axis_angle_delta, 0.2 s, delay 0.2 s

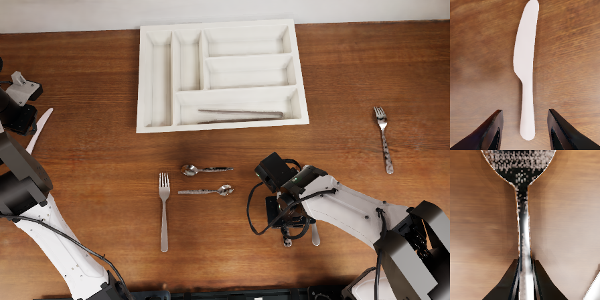R 186 -116 16, -2 -1 -100, 3 -100 1, 12. L 424 514 59, 4 6 -100, -29 -95 -7, 39. Camera 18 28 898, 37 -1 -93, -3 -100 0

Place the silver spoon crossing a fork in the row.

right rotation: 0.61 -0.14 -0.78 0.1; gripper: 0.0
left position: -0.7 -0.2 -3.0; rotation: -0.50 0.86 0.06 1.6
